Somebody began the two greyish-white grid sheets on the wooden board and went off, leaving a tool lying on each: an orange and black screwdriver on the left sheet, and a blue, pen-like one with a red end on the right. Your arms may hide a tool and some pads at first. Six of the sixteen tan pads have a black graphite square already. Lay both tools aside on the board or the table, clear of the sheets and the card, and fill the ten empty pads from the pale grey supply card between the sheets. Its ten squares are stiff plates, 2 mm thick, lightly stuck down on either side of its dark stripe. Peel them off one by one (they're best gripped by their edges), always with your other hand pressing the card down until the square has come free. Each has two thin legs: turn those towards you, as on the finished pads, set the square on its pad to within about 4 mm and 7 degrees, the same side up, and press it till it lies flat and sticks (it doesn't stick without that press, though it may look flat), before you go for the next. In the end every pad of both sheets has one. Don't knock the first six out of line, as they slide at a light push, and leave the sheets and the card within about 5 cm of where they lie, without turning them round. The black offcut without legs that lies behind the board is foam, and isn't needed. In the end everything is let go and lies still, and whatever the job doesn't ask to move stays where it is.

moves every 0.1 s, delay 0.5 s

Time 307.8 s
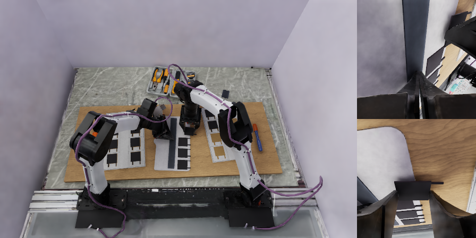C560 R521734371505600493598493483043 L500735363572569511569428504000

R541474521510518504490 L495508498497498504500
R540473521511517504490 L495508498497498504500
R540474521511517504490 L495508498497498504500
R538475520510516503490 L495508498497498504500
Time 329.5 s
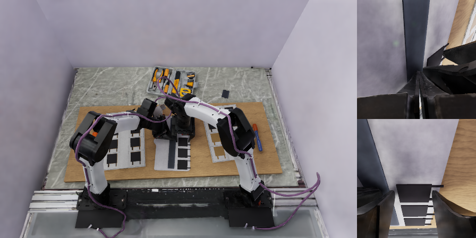C560 R511736359502600500600498498052 L500735363572569511569428504000

R502504497 L496508498497498503500
R503504497 L496508498497498504500
R503503497 L496508498497498504500
R503504498 L496508498497499503500
R503504497 L496508498497499503500
R503504497 L496508498497498504500
R502505497499500500500 L496508498497498503500
R503505497499500500483 L496508498497498504500
R503505497499500500483 L496508498497498504500
R502505497498500500487 L496508498497499503500
R501505497498500500493 L496508498497499503500
R501504497499500500493 L496508498497498503500
R501504498499500500493 L496508498497498504500
R497492503502500502490 L496508498497498503500
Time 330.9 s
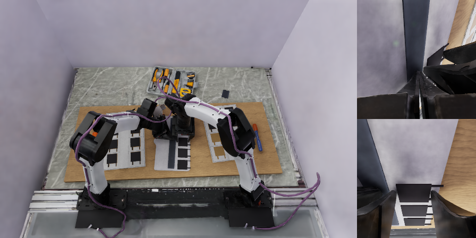C560 R511736358501600500600499498046 L500735363571569511569428504000

R494480508505500504490 L496508498497498503500
R494476508505500504490 L496508498497499503500
R494472507504500504490 L496508498497498504500
R495470507504500504490 L496508498497498504500
R495468507504500504490 L496508498497499503500
R497470504503500503490 L496508498497498503500
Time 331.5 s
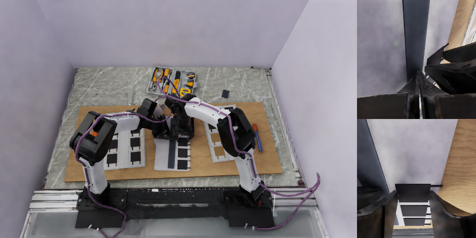C560 R511736358501600500600499498043 L500735363571569511569428504000

R499471502 L496508498497498504500
R506471502502509502490 L496508498497498503500
R514470503501517502490 L496508498497498503500
R526469505502524502490 L496508498497499504500
R537469506502529503490 L496508498497499503500
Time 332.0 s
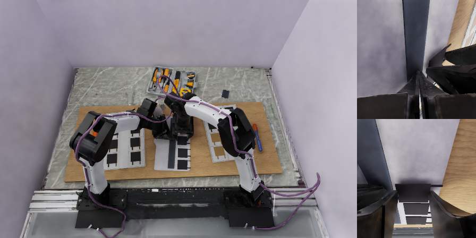C560 R510734359500600501600500498043 L500735363571569511569428504000

R545473505502530502490 L496508498497498503500
R545477506503529503490 L496508498497498504500
R531480506503522503490 L496508498497499504500
R530483506504521503490 L496508498497498504500
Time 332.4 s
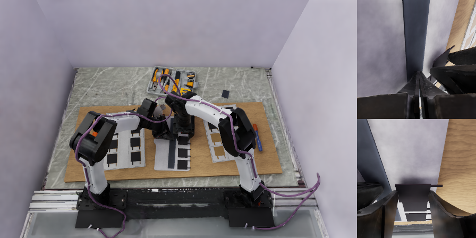C560 R512733359502600500600498492043 L500735363571569511569428504000

R531483508505522503490 L496508498497498503500
R526484506504518503490 L496508498497498503500
R529482509505521503490 L496508498497498503500
R530483510505523503490 L496508498497498503500
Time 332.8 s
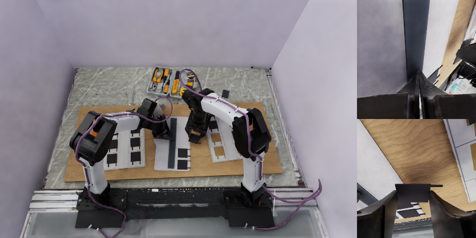C560 R527730360503600497593496464043 L500735363571569511569428504000

R533486506504526502490 L496508498497499503500
R532486508505529502490 L496508498497498503500
R525486508505529502490 L496508498497498504500
R518486507505529502490 L496508498497498504500
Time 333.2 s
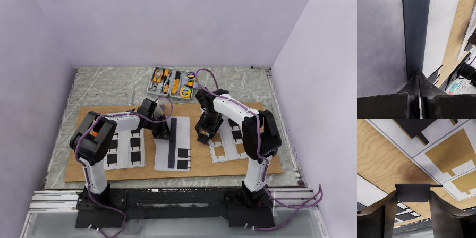C560 R537730360503600496585495447043 L500735363571569511569428504000

R512486507505530502490 L496508498497498503500
R509486507505530502490 L496508498497498503500
R506491506505527502490 L496508498497498504500
R505494506504523501490 L496508498497498504500
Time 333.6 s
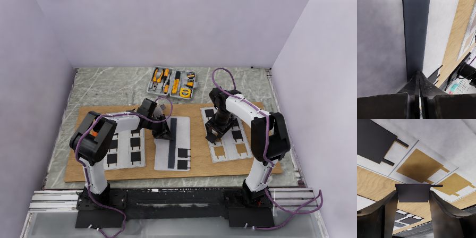C560 R548730361502600495569494428043 L500735363571569511569428504000

R504497506504519501490 L496508498497499503500
R503496508504516501490 L496508498497498503500
R502494507504512501490 L496508498497498504500
R502494507504513501490 L496508498497499504500
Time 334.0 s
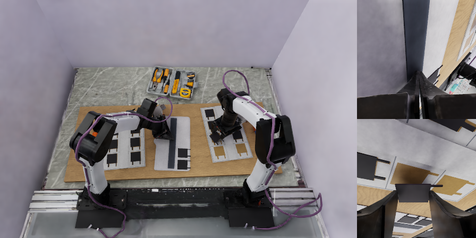C560 R553730361502600494545494411043 L500735363571569511569428504000

R503496506504515501490 L496508498497498503500
R504498505503517501490 L496508498497498503500
R503496505504515501490 L496508498497498503500
R501492507504511501490 L496508498497498504500
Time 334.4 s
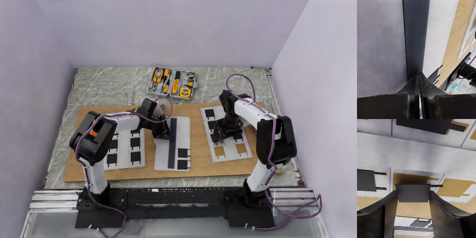C560 R554733361501600494533494406043 L500735363571569511569428504000

R500489507505507501490 L496508498497499504500
R500489506504504501490 L496508498497498503500
R500489506504503501490 L496508498497498503500
R501489505504503501490 L496508498497498503500
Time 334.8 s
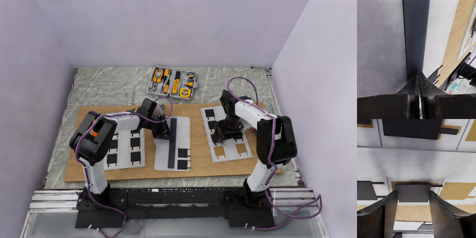C560 R554735361501600494522493403043 L500735363571569511569428504000

R500489505504502501490 L496508498497499504500
R501491504503502501490 L496508498497498504500
R500494502 L496508498497498503500
L496508498497498503500
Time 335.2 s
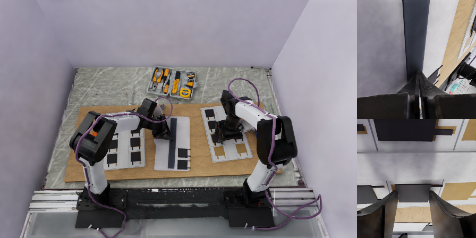C560 R555735361501600494517494402043 L500735363571569511569428504000

L496508498497499503500
L496508498497498504500
L496508498497498504500
L496508498497498503500
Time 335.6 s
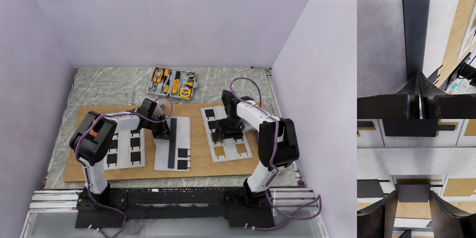C560 R555733362500600498515498401043 L500735363571569511569428504000

R498502500 L496508498497499503500
R497505499 L496508498497499503500
R497506499501499500490 L496508498497498503500
R498508499 L496508498497498503500
R498509499 L496508498497498503500
R499509498 L496508498497498503500
R499508498 L496508498497498503500
R499507498 L496508498497499504500
R499507498 L496508498497499504500
R499507497 L496508498497498503500
R499507497 L496508498497498503500
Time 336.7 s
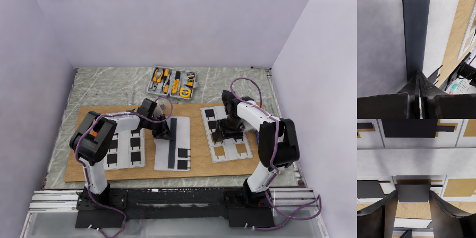C560 R555733362500600498514498401043 L500735363571569511569428504000

R500507497 L496508498497498503500
R500505499 L496508498497498503500
R499503500 L496508498497498503500
L496508498497499503500
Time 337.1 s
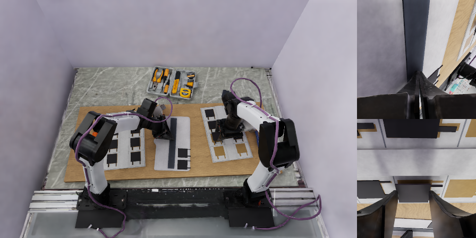C560 R555733363500600499514499401043 L500735363571569511569428504000

L496508498497498503500
L496508498497499503500
R500502499 L496508498497498503500
L496508498497498503500
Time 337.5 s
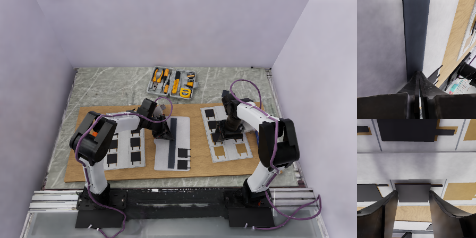C560 R555735362500600498514498401043 L500735363571569511569428504000

L496508498497499503500
L496508498497498503500
L496508498497498504500
L496508498497498503500
R499500500 L496508498497498503500
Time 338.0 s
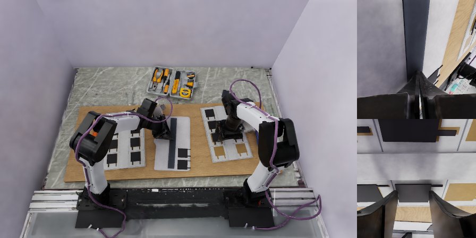C560 R555735362500600498514498401043 L500735363571569511569428504000

R498500501501500500490 L496508498497498503500
R498500501 L496508498497498504500
L496508498497498503500
L496508498497499503500
L496508498497498503500
L496508498497498503500
L496508498497498503500
L496508498497498504500
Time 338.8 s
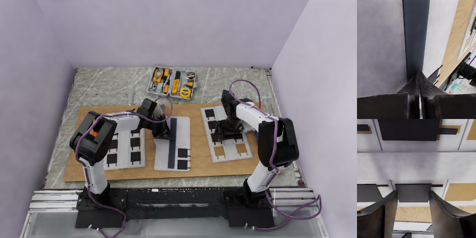C560 R554735362500600498514498401043 L500735363571569511569428504000

L496508498497499504500
L496508498497499503500
L496508498497498503500
L496508498497498503500
L496508498497498503500
L496508498497498503500
R500499500500499500518 L496508498497499503500
R500499500500499500518 L496508498497499504500
R500499500501499500515 L496508498497498503500
L496508498497498503500
L496508498497499503500
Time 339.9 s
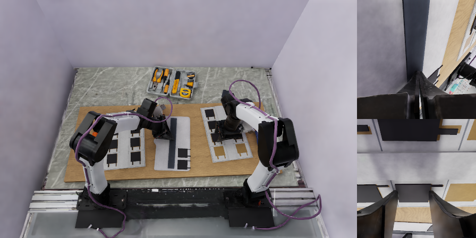C560 R554735362500600499514498401043 L500735363571569511569428504000

L496508498497499503500
L496508498497498503500
R499489504505500502500 L496508498497498503500
R499479507509500503500 L496508498497498503500
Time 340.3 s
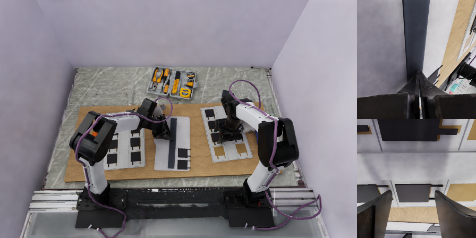C560 R554735362500600498514498401060 L500735363571569511569428504000

R499479507508500502500 L496508498497498503500
R499483506506500502500 L496508498497499503500
R500495503 L496508498497499503500
R501502501499500500500 L496508498497498503500
R501502501499500500460 L496508498497498503500
R500502501499500500460 L496508498497498503500
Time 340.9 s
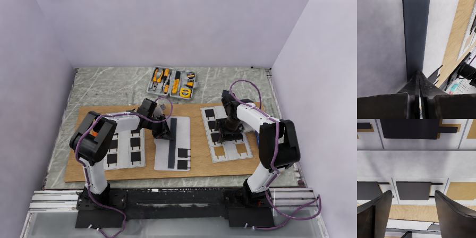C560 R554733363500600502514502401060 L500735363571569511569428504000

R501502501499500500469 L496508498497499503500
R501502501 L496508498497499503500
R501502501 L496508498497498503500
R501502501 L496508498497498503500
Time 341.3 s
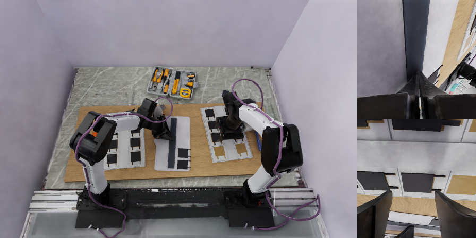C560 R554731363499600506514506401054 L500735363571569511569428504000

R500502501 L496508498497499503500
R500502501 L496508498497499503500
R501506500497500500500 L496508498497499504500
R501509499496500500500 L496508498497498503500
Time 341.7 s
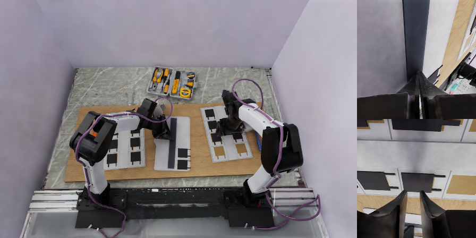C560 R554731363499600506514506401018 L500735363571569511569428504000

R501510499496500499500 L496508498497498503500
R500509499497500500500 L496508498497498503500
R500505500498500500500 L496508498497498503500
R500505500498500500500 L496508498497499503500
R500506499497500500500 L496508498497498503500
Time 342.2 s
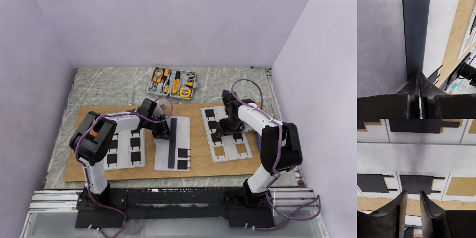C560 R554732363499600504514504401018 L500735363571569511569428504000

R501509499496500499500 L496508498497498503500
R501509499496500500500 L496508498497498503500
R501509498 L496508498497498503500
R501508498 L496508498497499503500
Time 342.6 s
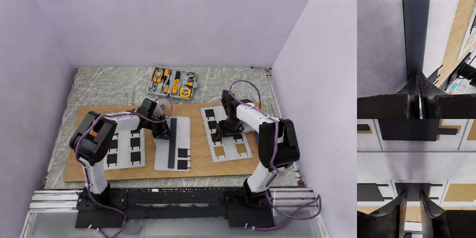C560 R554735362500600500514500401018 L500735363571569511569428504000

R500508498 L496508498497499503500
R500508498 L496508498497499503500
R500509498 L496508498497498503500
R500508498 L496508498497498503500
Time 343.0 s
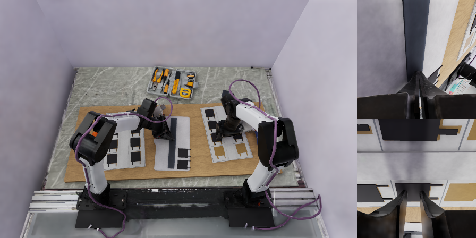C560 R554735362501600498515498401018 L500735363571569511569428504000

R500508498 L496508498497499503500
R500508498 L496508498497498503500
R500509498 L496508498497498503500
R500508498 L496508498497498503500
R500508498 L496508498497499503500
R500508498 L496508498497498503500
R500509498 L496508498497498503500
R499494505504501501500 L496508498497498503500
R497478511509501503500 L496508498497498503500
R497476510508501502500 L496508498497499503500
R498473509507501502500 L496508498497499503500
R499475506504501501500 L496508498497498503500
R500479502501501501500 L496508498497498503500
R495482494499493500500 L496508498497499503500
R488484489499485499500 L496508498497499503500
R475484485500477500535 L496508498497498503500
R463485481500473500535 L496508498497498503500
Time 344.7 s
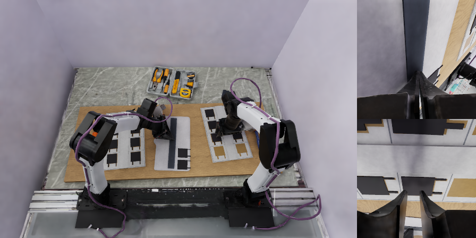C560 R554732364499600503515503401018 L500735363571569511569428504000

R457488479501472500525 L496508498497499503500
R456490480501474500500 L496508498497498503500
R466493484500480500500 L496508498497498503500
R467494485500482500500 L496508498497498504500
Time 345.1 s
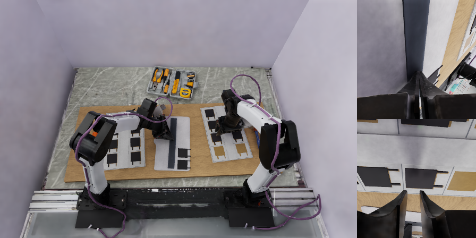C560 R552729364500600502521502402023 L500735363571569511569428504000

R466496485500481500500 L496508498497498503500
R469497485500483499500 L496508498497498503500
R465497484500480499500 L496508498497499503500
R464498484500479499500 L496508498497498503500
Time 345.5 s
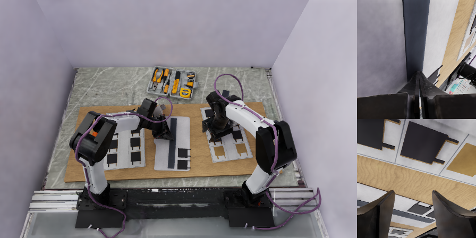C560 R539727358499600503548504412052 L500735363571569511569428504000

R474498489500484499500 L496508498497498503500
R476499489500481499500 L496508498497498503500
R478499490501480499500 L496508498497498503500
R477499491501475500500 L496508498497498503500
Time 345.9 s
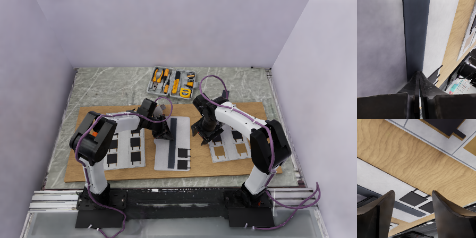C560 R528727354498600504564504423052 L500735363571569511569428504000

R476500489501472500500 L496508498497498503500
R482499492501471500500 L496508498497498504500
R487498495502471500500 L496508498497499503500
R491502496501474499500 L496508498497499503500
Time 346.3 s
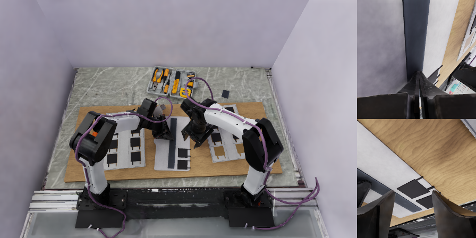C560 R519727351498600503577504436052 L500735363571569511569428504000

R493506495500478499500 L496508498497498503500
R494508495500482499500 L496508498497498503500
R495508495499485499500 L496508498497499503500
R495504497500489500500 L496508498497498503500
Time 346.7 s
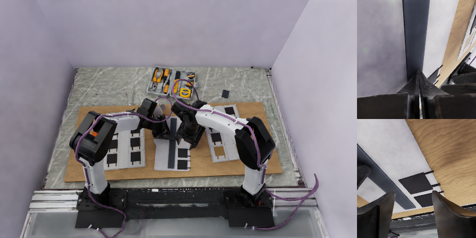C560 R513728348498600504591504458052 L500735363571569511569428504000

R494504498500489501500 L496508498497498504500
R493504498501488501500 L496508498497498503500
R492506498501486501500 L496508498497498503500
R492506498501486501500 L496508498497499503500
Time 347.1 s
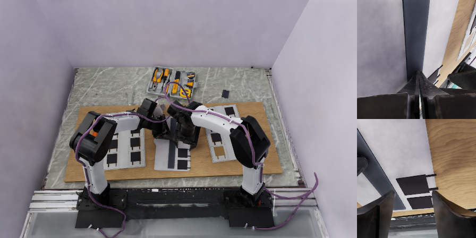C560 R512731347500600502597501477052 L500735363571569511569428504000

R493504499501490501500 L496508498497499503500
R494501500501494502500 L496508498497498503500
R494498501501497502500 L496508498497498503500
R494498501501498502500 L496508498497499503500
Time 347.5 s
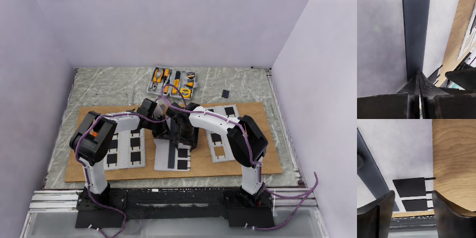C560 R513733346501600501599499487052 L500735363571569511569428504000

R495498501 L496508498497499503500
R495498501 L496508498497498503500
R495498501 L496508498497498503500
R495498500 L496508498497498503500
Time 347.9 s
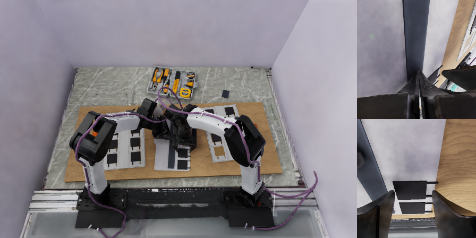C560 R512734345501600501600499495052 L500735363571569511569428504000

R496498500 L496508498497498503500
R497498500 L496508498497499503500
R498498501 L496508498497499503500
L496508498497498503500
